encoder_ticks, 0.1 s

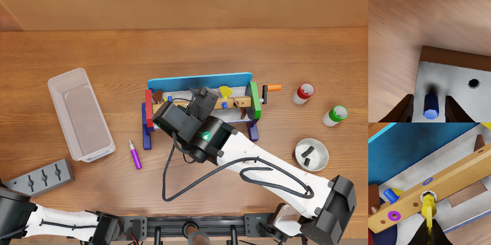R joints 55 94 83 -54 30 74, 298 18 229, 64 4 -77, -33 -89 -32, 3. L joints 73 114 82 -58 0 40, 112 601 65, 0 -1 -100, 51 -86 1, 29. Camera 29 40 917, 33 -1 -94, -2 -100 1
2669,3112,2994,1437,2391,2893,3,2874,3348,2984,1389,2048,2506,29

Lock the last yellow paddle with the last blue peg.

2667,3114,2991,1441,2390,2892,0,2874,3348,2984,1389,2048,2506,28
